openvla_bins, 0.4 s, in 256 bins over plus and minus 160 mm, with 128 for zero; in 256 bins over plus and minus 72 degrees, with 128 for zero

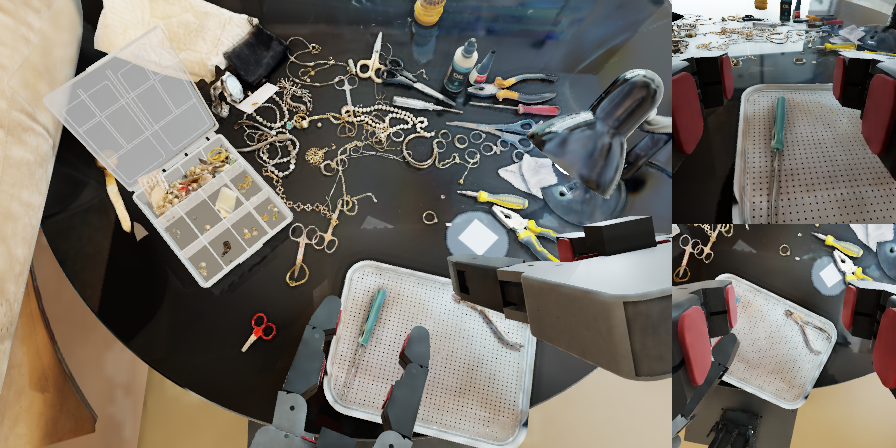R 203 42 524, -9 0 100, 98 -17 9, 106. L 51 140 643, 33 -73 60, 93 34 -10, 106. Camera 753, 3 -30 -95

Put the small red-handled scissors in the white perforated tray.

128 128 128 128 128 128 255 84 145 111 130 140 120 255
